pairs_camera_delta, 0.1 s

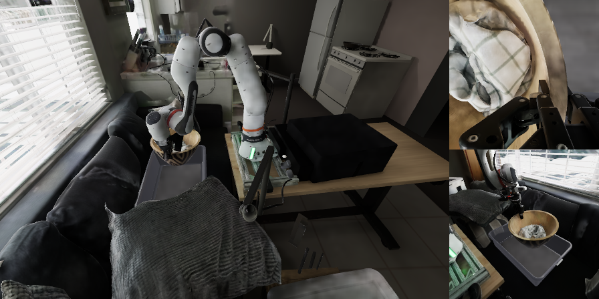R -316 38 1233, 1 54 84, -5 84 -54, 16. Camera 1078, 0 -81 -59

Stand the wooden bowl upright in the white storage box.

position x=-7 y=+42 z=+7 rotation rx=+1.0 ry=+0.1 rz=-1.0 grip=-15
